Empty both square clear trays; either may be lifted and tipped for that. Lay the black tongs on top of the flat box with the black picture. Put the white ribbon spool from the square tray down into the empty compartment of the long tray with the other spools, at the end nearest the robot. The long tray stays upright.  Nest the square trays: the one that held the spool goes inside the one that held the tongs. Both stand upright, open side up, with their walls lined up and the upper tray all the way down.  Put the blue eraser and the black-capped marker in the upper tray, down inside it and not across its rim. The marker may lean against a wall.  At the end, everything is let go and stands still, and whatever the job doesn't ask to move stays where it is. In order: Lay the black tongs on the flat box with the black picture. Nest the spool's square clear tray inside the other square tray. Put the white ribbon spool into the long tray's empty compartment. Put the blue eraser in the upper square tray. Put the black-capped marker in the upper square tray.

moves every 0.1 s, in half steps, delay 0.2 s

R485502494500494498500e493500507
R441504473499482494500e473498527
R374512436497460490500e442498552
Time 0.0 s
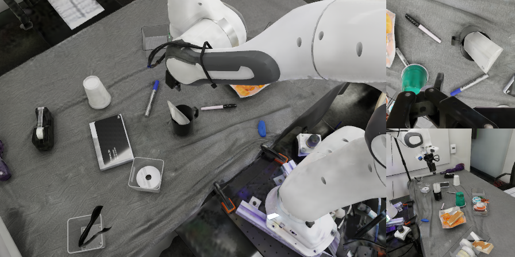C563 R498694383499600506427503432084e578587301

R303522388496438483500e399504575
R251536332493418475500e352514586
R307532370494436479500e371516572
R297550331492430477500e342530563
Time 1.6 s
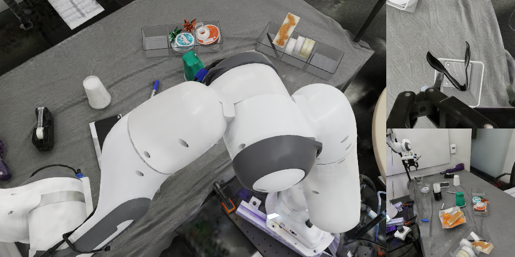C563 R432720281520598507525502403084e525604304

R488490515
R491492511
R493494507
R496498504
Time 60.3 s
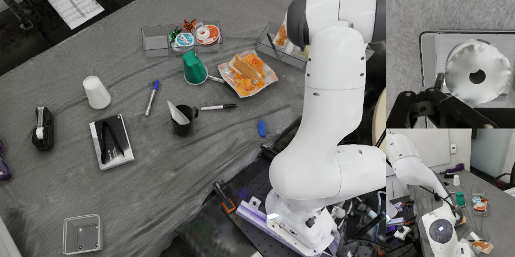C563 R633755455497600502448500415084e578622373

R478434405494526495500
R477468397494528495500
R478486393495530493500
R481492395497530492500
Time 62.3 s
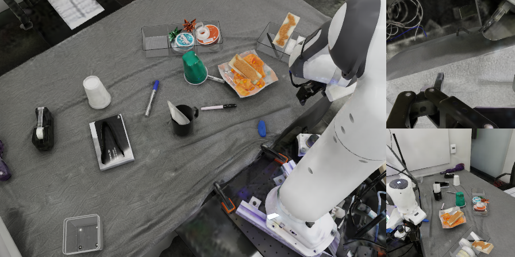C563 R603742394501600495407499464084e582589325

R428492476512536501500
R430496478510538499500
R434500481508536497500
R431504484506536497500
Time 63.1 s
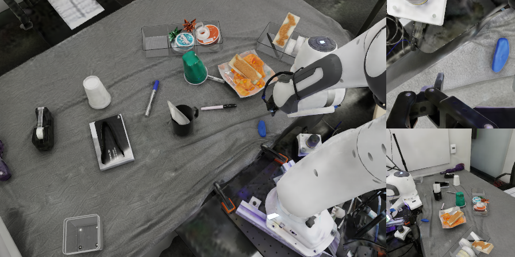C563 R578743382499600498400498493084e588588314

R471504505504522496500
R471504507504520496500
R473504507504518496500
R479504508504516496500
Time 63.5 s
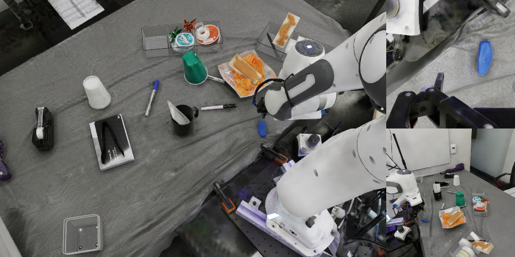C563 R572744380499600498400499500084e587587314

R483504510504516496500
R485504510504514496500
R485506510504514496500
R485506510504512498500
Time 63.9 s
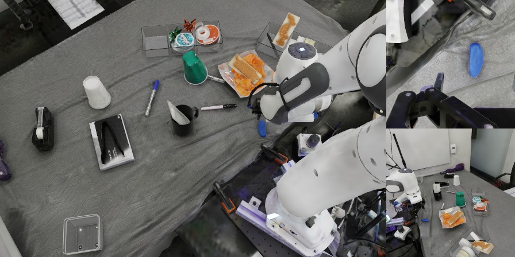C563 R568744379499600499400499504084e586587314

R487506513502512498500
R493506513502510496500
R496504516502510496500
R498504516502508496500
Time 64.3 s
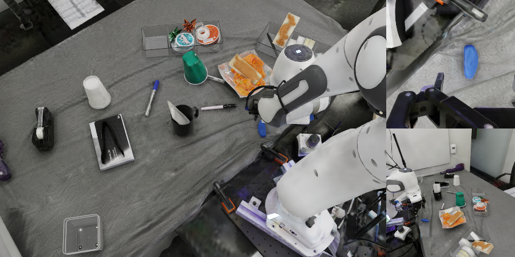C563 R566744378499600499400499506084e585587314

R502504516502508498500
R502506516502508498500
R504506515502506498500
R505506513
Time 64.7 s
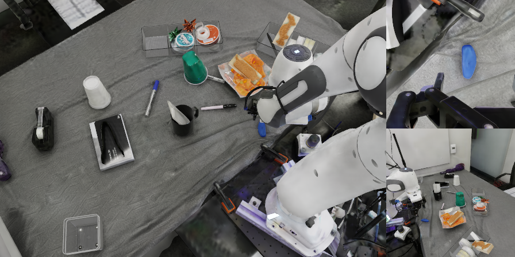C563 R565744379499600500400499509084e584587315

R507504511
R507502511
R505500509
R502500504
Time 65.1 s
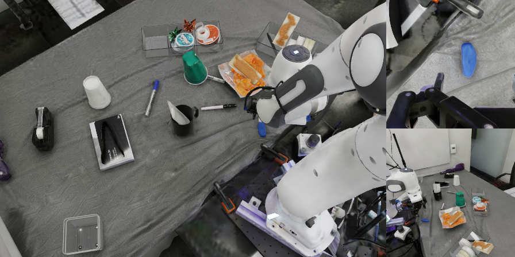C563 R565745380500600500401500510084e584587316

hold
hold
hold
hold
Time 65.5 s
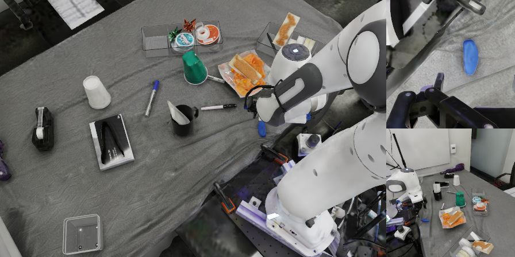C563 R566745381500600500401500510084e583588317

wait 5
R498528498500492500460
R496554500500484500460
R498566496498482498463
R508576497499484494472e370530604
R516576500499486492481e380538606
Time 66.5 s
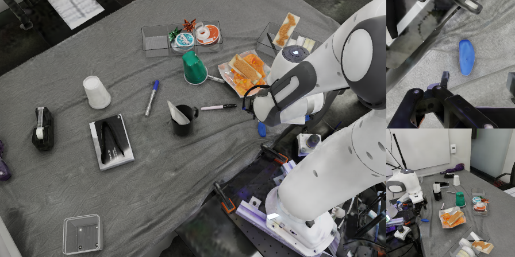C563 R563748381497600501400497508064e578588321

R516570502499488492490e404542602
R514566504499490494500e433544597
R512558503496492496500
R508548505496494498500
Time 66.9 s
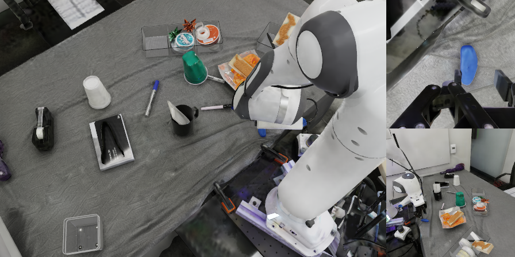C563 R564757380500600502400500503044e566592333

R505532507
R503524508
R501522506
R501522506
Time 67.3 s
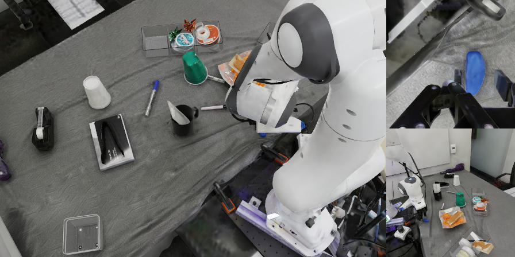C563 R565762380501600500400501502044e563596341

R502526504
R502522504
R502516504
R502512504
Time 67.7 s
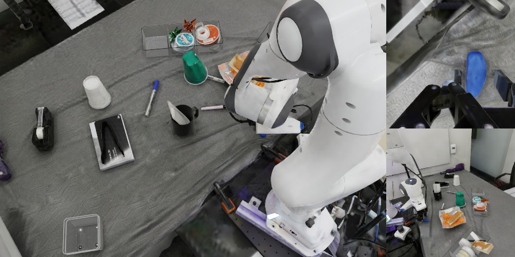C563 R565764380501600500400501501044e563597344

R500508504
R500504504
R500504502
R502504502
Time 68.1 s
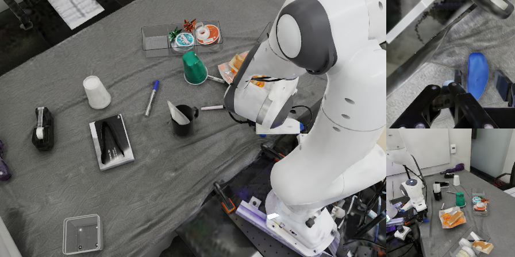C563 R565764380501600500400501501044e563598346

R502504502
hold
hold
hold
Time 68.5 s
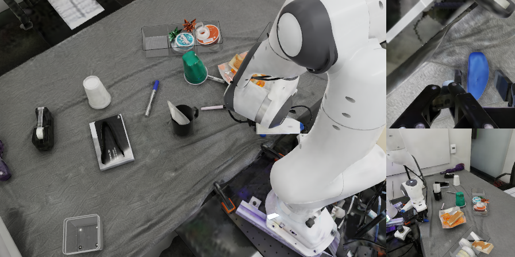C563 R565765381500600500400500501044e564598347

hold
hold
hold
R500498500500500500460
R500498500500500500460
